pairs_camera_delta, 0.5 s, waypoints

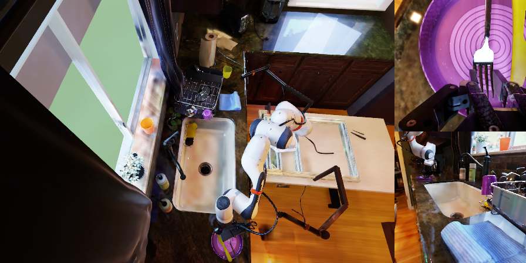R 171 602 1274, 14 74 65, -93 33 -17, 26. Camera 1428, 0 -47 -89

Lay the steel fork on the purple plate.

position x=+0 y=+2 z=+0 rotation rx=-0.1 ry=-0.1 rz=+0.0 grip=+14
